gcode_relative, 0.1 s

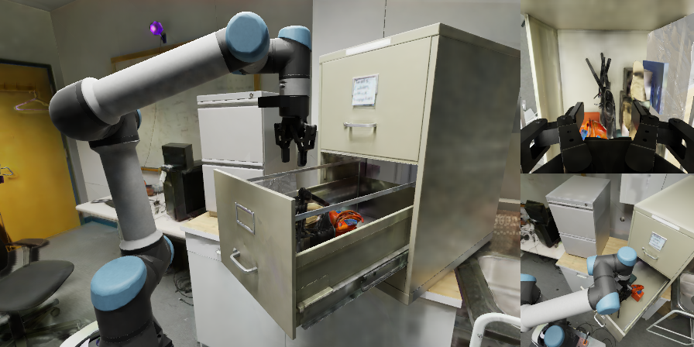R 341 -290 464, 1 2 -100, 40 92 3, 55. Camera -249 -574 580, 81 54 -23, 54 -84 -4

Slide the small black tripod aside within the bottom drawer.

G91 G1 X10.8 Y-3.5 Z-4.2 A-0.4 B0.2 C-0.2 S55.2
